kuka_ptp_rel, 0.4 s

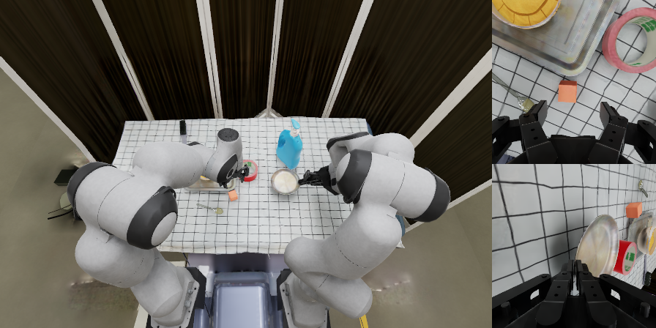R joints -40 15 19 -141 52 129 76, 427 -276 73, 9 70 -71, 6 71 70, 4. L joints -47 1 18 -146 -2 145 -96, 394 33 121, -3 -1 -100, 41 -91 0, 64. Camera -112 -34 1114, 52 1 -85, 2 -100 0

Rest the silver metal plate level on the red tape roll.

R: PTP_REL {A1 3.45, A2 -3.28, A3 3.53, A4 -2.21, A5 8.65, A6 4.08, A7 3.24}
R: GRIP(0.0)
L: PTP_REL {A1 -0.25, A2 4.59, A3 -0.40, A4 -0.53, A5 -2.87, A6 4.90, A7 1.96}
L: GRIP(64.3)
